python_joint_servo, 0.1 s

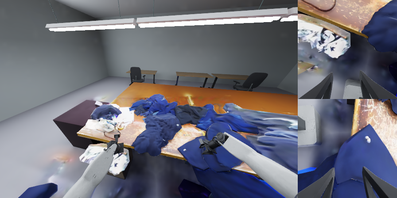R joints -21 -55 35 75 1 -2 69, 548 -408 192, 5 45 -89, 100 -9 1, 48. L joints 0 32 -14 -106 82 54 -60, 536 302 232, 45 9 -89, 18 -98 0, 46. Torso joints -103. Base. Camera 150 59 943, 86 0 -51, 0 -100 1
right.servo_j([-0.359, -0.964, 0.615, 1.312, 0.022, -0.040, 1.206])
right.gripper.move(0.048)
left.servo_j([-0.008, 0.566, -0.242, -1.854, 1.426, 0.944, -1.042])
left.gripper.move(0.046)
torso.move(-0.103)
base.move(0.000, 0.000, 0.000)

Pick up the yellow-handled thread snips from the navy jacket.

right.gripper.move(0.047)
left.gripper.move(0.045)
base.move(0.010, 0.000, 0.000)
